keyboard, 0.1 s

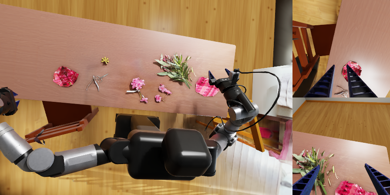R 577 909 101, -11 60 79, 99 0 13, 103. L -492 919 -50, -16 98 9, -16 -12 98, 29. Camera 1141, 16 98 -6, 99 -16 0

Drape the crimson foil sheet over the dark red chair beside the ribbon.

L> d7 f7 w16 i1 q4 l1
